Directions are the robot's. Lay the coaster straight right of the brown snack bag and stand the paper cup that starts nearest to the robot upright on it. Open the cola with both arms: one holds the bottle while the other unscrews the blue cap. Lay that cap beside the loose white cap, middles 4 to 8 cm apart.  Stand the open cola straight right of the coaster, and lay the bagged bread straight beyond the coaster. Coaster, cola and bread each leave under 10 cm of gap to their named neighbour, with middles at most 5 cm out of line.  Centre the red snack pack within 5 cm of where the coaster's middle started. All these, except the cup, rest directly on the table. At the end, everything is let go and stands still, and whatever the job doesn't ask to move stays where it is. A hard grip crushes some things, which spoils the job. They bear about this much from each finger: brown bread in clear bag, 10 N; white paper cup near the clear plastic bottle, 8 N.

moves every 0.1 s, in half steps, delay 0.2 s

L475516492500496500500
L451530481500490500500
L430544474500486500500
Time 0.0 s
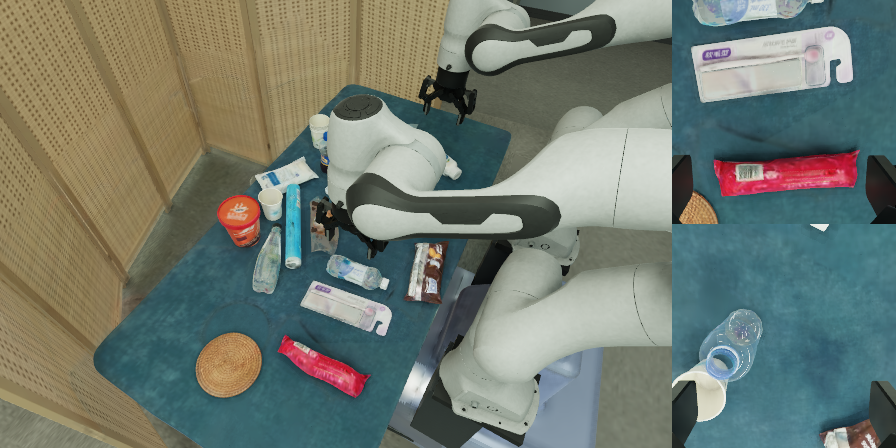C551 R573677485501600500586500448085e674591425 L506674374499600501587501451085e610591317

L417558466499484497500
L409566463495484496500
L409566463493486497500
L407562464493486497500
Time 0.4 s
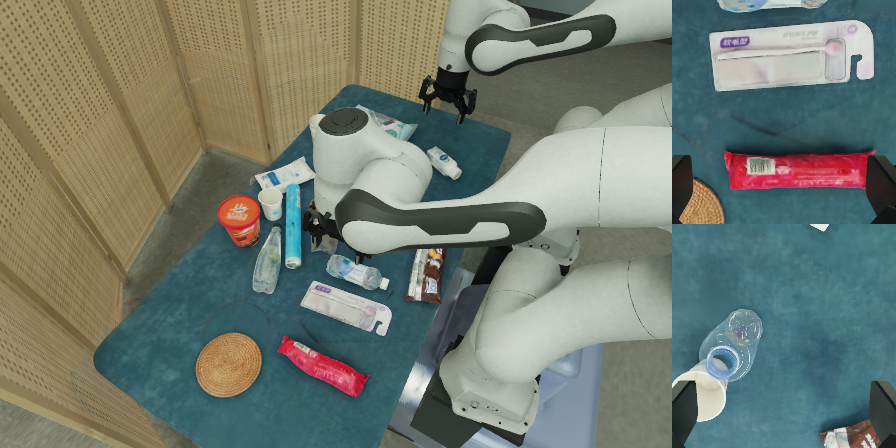C551 R573677485501600500586500448085e674591425 L498679371499600503590503457085e605589320

L404560465494486498500
L406558466494486498500
L405558463494486498500
L406560461494488498500
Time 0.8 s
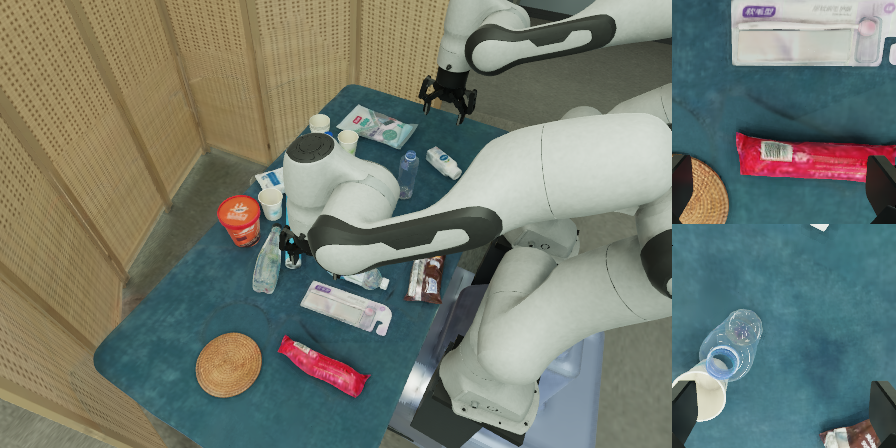C551 R573677485501600500586500448085e674591425 L487686367499600503593502465085e594585326

L407558462494488498500
L407560462494488498500
L405560463494488498500
L407560464494488498500
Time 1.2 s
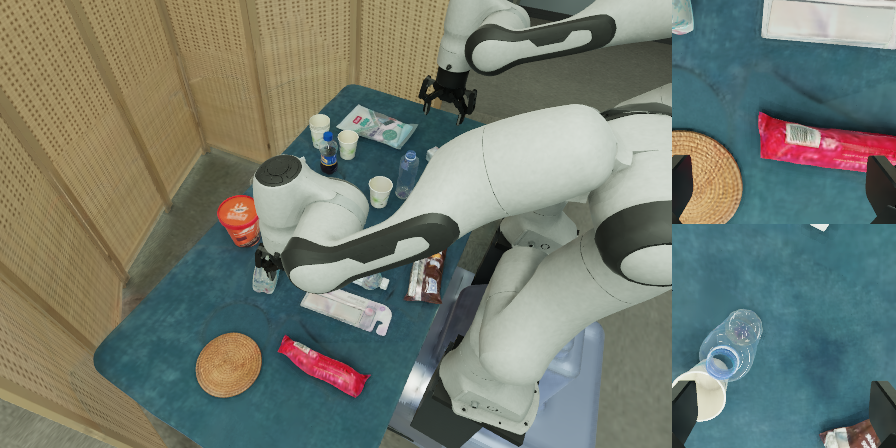C551 R573677485501600500586500448085e674591425 L475694362499600503596502472085e581583331

L406562466494486498500
L406564466497486497500
L409562469497486497500
L408564471499484497500
